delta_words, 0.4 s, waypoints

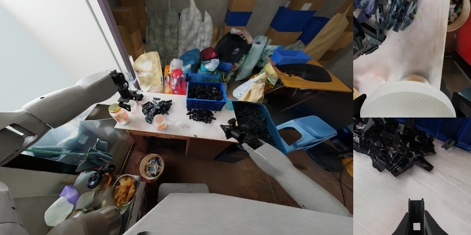R 343 648 364, -30 55 78, 91 -8 41, 14. L -318 512 465, 0 100 0, -16 0 -99, 88. Camera 715, -1 82 57, 100 1 0

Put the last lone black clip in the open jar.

R left 96 up 67 away 14 tipaway 6 ccw 26 tipright 13 close 5 L right 0 close 15
